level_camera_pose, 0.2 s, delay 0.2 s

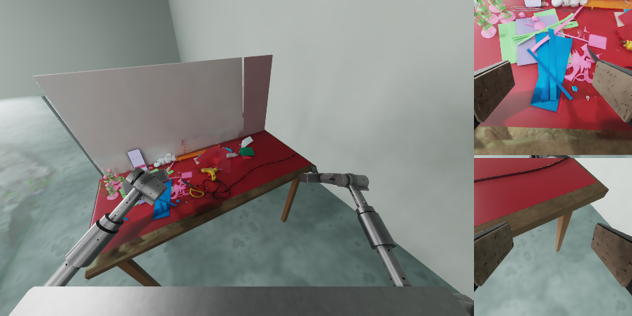R 398 665 649, -1 68 73, 100 0 1, 78. L -384 550 492, -31 76 57, 87 -1 49, 78. Base. Camera 754, -1 63 78, 100 1 0
R600666412499568573600500501078 L404638373469576557587499549078 B500500500

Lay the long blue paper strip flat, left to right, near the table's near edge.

B504500494
